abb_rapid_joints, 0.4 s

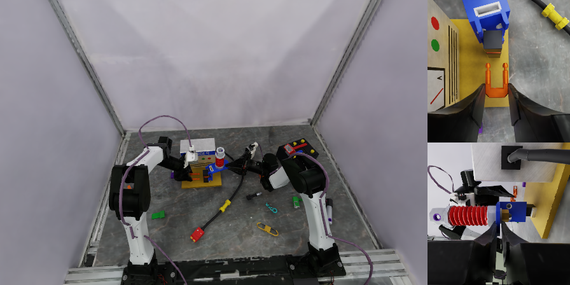R joints 17 134 58 78 -50 90, 415 -20 104, 38 92 4, 2 3 -100, 6. L joints -5 116 84 -52 49 80, 386 161 77, 0 -77 -64, -100 -2 2, 38. Camera -123 67 893, 65 -2 -76, -5 -100 -2
T_ROB_R: MoveAbsJ [16.8,134.0,58.1,77.5,-50.4,90.0], vmax, fine, tool0;
T_ROB_R: g_MoveTo 6.0;
T_ROB_L: MoveAbsJ [-5.5,115.6,84.0,-52.3,49.4,79.8], vmax, fine, tool0;
T_ROB_L: g_MoveTo 37.9;

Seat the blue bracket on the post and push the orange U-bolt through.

T_ROB_R: MoveAbsJ [17.2,134.6,55.9,79.7,-48.1,90.7], vmax, fine, tool0;
T_ROB_R: g_MoveTo 0.0;
T_ROB_L: g_MoveTo 0.0;
